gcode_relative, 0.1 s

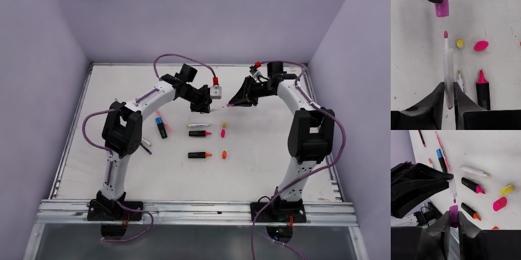R 401 -143 166, 23 79 -56, -2 -58 -82, 11. L 396 -46 118, 0 -77 -64, -100 5 -6, 12. Camera -157 2 954, 48 1 -88, 1 -100 0

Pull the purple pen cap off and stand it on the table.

T1 G91 G1 X0.7 Y-3.8 Z1.0 A-1.9 B0.2 C0.0 S0.0
T2 G91 G1 X1.5 Y2.7 Z-2.8 A2.2 B-0.2 C0.2 S0.0
